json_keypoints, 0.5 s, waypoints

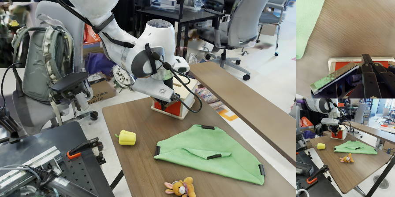R 632 185 60, 14 8 -99, -52 85 0, 0. Camera 265 -365 579, 39 71 -59, 88 -48 0
{"arm": {"points": [615.1, 174.9, 178.4, 637.3, 176.3, 60.0, 626.6, 193.7, 60.0]}}

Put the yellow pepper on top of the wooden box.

{"arm": {"points": [558.3, 153.4, 209.2, 580.6, 130.7, 89.7, 563.7, 188.6, 90.7]}}
